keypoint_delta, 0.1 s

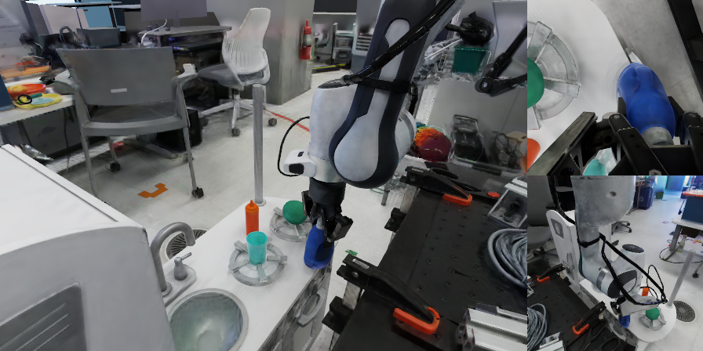R 131 479 527, 2 100 -2, 46 -3 -89, 41. Camera 558, 0 52 86, 100 0 0

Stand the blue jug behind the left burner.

R499478499518498464482500535
